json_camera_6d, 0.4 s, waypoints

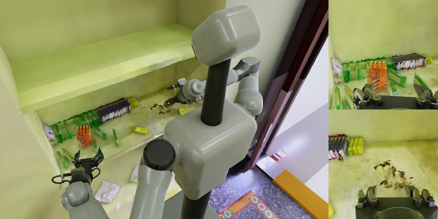R 28 -33 1261, -36 20 91, 84 -34 41, 62. L -347 188 994, -18 -43 89, 98 -12 14, 89. Camera 926, 0 -75 -66
{"right": {"position": [0.028, -0.033, 1.261], "rotation": [-0.393, -0.919, 0.042, 0.844, -0.342, 0.412], "gripper": 0.062}, "left": {"position": [-0.347, 0.188, 0.994], "rotation": [-0.047, -0.897, -0.440, 0.982, -0.121, 0.142], "gripper": 0.089}}

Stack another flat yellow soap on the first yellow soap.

{"right": {"position": [0.122, -0.003, 1.317], "rotation": [-0.141, -0.986, 0.088, 0.980, -0.126, 0.155], "gripper": 0.063}, "left": {"position": [-0.348, 0.188, 0.994], "rotation": [-0.048, -0.897, -0.440, 0.982, -0.123, 0.143], "gripper": 0.089}}
